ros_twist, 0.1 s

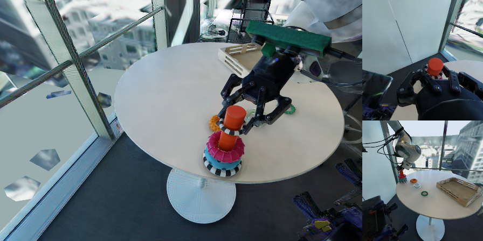R 468 302 161, -19 80 -57, 98 21 -3, 61. Camera 291 530 438, 61 -34 -71, -49 -87 0

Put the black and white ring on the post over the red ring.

twist: {linear: {x: -0.001, y: -0.001, z: -0.068}, angular: {x: 0.01, y: -0.01, z: 0.05}}
gripper: {position: 0.021}
